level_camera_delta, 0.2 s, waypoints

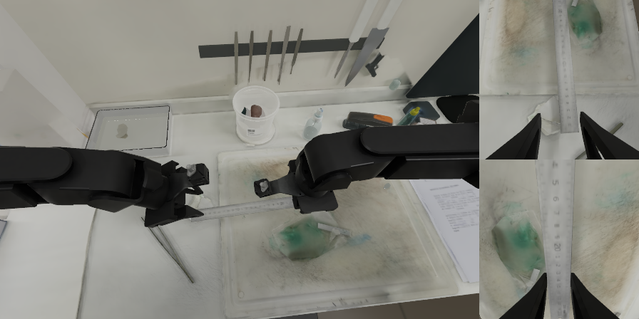R 135 443 160, 0 100 1, -11 -1 99, 25. L -81 412 139, 57 82 7, 11 1 -99, 43. Base. Camera 543, 1 86 51, 100 -1 0

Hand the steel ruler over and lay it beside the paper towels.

R500500500500500500489 L502503498500500501502 B500500500
